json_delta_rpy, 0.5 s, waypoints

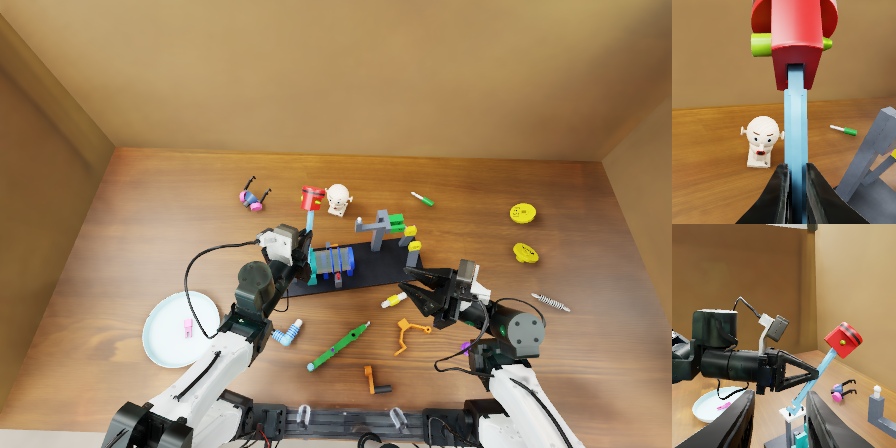R 231 -83 307, 36 92 19, 93 -35 -8, 30. L 358 115 222, 90 -43 -12, -40 -90 19, 11. Camera 12 40 895, 49 1 -87, 3 -100 0

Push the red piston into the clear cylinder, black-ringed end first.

{"right": {"position": {"x": -1.4, "y": 27.1, "z": -2.2}, "rotation": {"roll": 1.0, "pitch": 3.4, "yaw": 3.8}, "grip": 0.33}, "left": {"position": {"x": -49.1, "y": -65.1, "z": 29.9}, "rotation": {"roll": -1.2, "pitch": -13.8, "yaw": -19.8}, "grip": 0.00}}
